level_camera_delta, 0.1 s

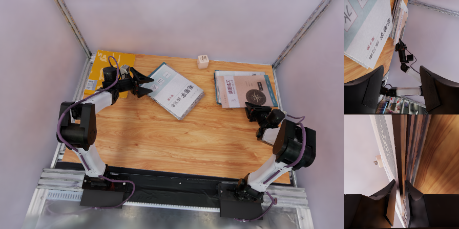R 422 869 450, -1 41 91, 0 91 -41, 16. L -93 760 498, 84 30 45, 19 -94 27, 61. Camera 921, 2 91 41, 100 -2 0

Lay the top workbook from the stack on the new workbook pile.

R503484498511500500484 L518506504494509494504
